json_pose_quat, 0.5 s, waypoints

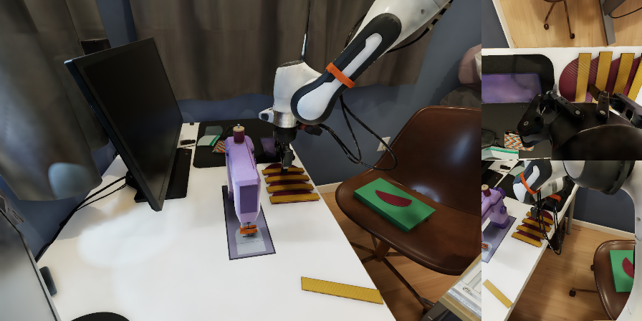R 584 266 16, 0 0 -100, -91 41 0, 80. Camera 98 691 460, 74 -39 -55, -48 -88 -2
{"arm": {"position": [0.584, 0.266, 0.016], "rotation": [0.000, -0.545, 0.839, 0.001], "gripper": 0.080}}

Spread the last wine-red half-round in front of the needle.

{"arm": {"position": [0.571, 0.236, 0.068], "rotation": [0.000, -0.541, 0.841, 0.001], "gripper": 0.089}}
